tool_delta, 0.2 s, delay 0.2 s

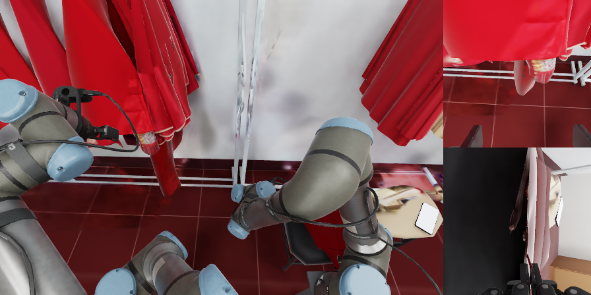R 317 989 428, 88 48 0, 48 -88 0, 5. L -377 517 454, -2 87 49, 100 1 2, 88. Camera 1106, -2 78 62, 100 2 0

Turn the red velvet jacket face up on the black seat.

R500589487522500500495
